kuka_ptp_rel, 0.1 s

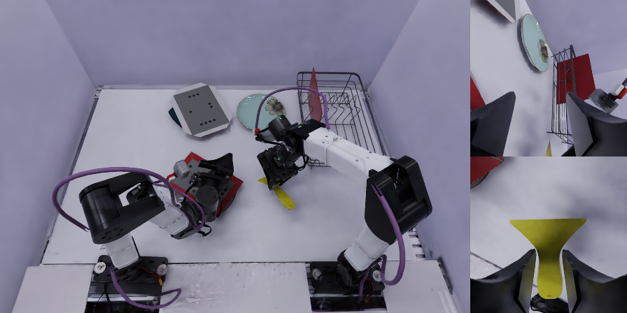R joints 32 98 72 -52 -11 2, 249 -105 88, 6 27 -96, 54 -82 -20, 30. L joints -58 101 23 70 -55 -76, 303 55 118, 100 -4 -8, 6 -36 93, 59. Camera -129 14 855, 52 1 -85, 3 -100 1

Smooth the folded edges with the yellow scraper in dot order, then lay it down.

R: PTP_REL {A1 -0.04, A2 0.95, A3 1.09, A4 0.07, A5 0.20, A6 4.08}
R: GRIP(0.0)
L: GRIP(60.0)
